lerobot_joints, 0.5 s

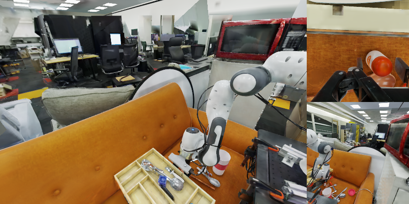R joints -11 83 12 -97 -33 180 122, 502 111 89, 3 20 -98, 99 -16 0, 55. Camera 335 585 903, 54 -68 -49, -79 -61 -3
{"j1.pos": -10.8, "j2.pos": 83.4, "j3.pos": 12.4, "j4.pos": -97.0, "j5.pos": -33.5, "j6.pos": 180.2, "j7.pos": 122.1, "grip.pos": 64}

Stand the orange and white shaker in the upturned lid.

{"j1.pos": -11.0, "j2.pos": 83.3, "j3.pos": 12.8, "j4.pos": -97.0, "j5.pos": -33.5, "j6.pos": 179.9, "j7.pos": 122.0, "grip.pos": 64}
